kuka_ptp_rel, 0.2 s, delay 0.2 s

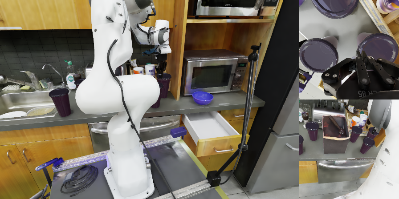R joints -3 20 -36 -111 14 127 95, 492 -368 325, 0 -1 -100, 62 -78 1, 8. Camera -459 74 710, 82 -31 -48, -35 -94 0

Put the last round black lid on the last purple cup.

PTP_REL {A1 -0.01, A2 0.02, A3 0.04, A4 0.05, A5 0.03, A6 -0.01, A7 0.04}
GRIP(0.0)
